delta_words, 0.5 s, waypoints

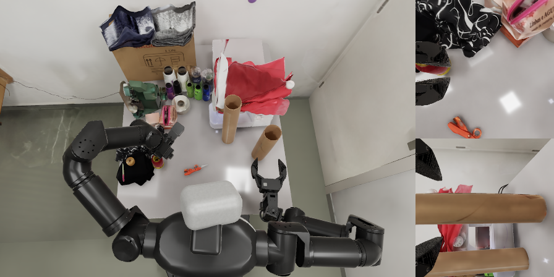R 271 1113 307, 7 20 98, -100 0 7, 92. L -203 1232 358, -5 99 16, 79 13 -60, 17. Camera 1337, 0 94 33, 100 0 0

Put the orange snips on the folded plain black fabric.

R right 0 open 1 L right 110 down 62 near 67 tipnear 10 cw 33 open 1
